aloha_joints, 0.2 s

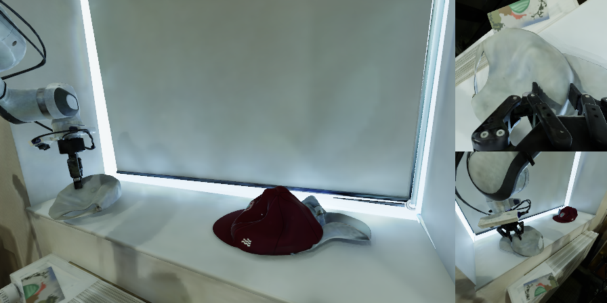R joints 19 44 8 -80 -12 114 74, 621 277 89, -14 -14 -98, 68 70 -20, 46. Camera 57 -441 339, 94 28 -21, 28 -96 -5
[0.337, 0.775, 0.143, -1.401, -0.206, 1.995, 1.298, 0.53]

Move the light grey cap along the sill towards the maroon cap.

[0.296, 0.738, 0.117, -1.440, -0.174, 2.007, 1.311, 0.08]
